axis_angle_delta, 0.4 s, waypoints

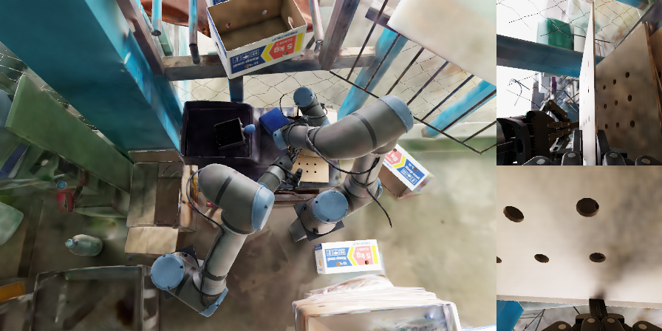R 470 -484 627, 20 -36 -91, 60 78 -18, 0. L 285 -332 703, 47 -82 -34, -34 19 -92, 14. Camera -101 50 2031, 28 -11 -95, -36 -93 0

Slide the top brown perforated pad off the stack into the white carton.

right position: 0.0 0.0 0.0; gripper: 0.0
left position: 0.4 -0.1 0.1; rotation: -0.63 -0.78 0.05 0.8; gripper: 1.5
